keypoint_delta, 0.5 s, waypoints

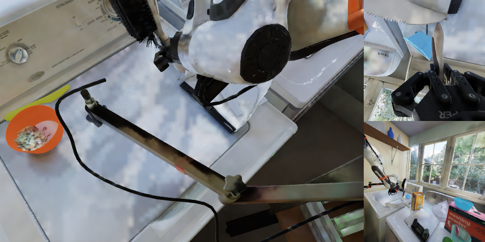R -34 423 424, -39 63 67, -73 24 -65, 23. Camera 533, 0 89 46, 100 0 0

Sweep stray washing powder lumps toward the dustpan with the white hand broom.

R504509503482505485516493516
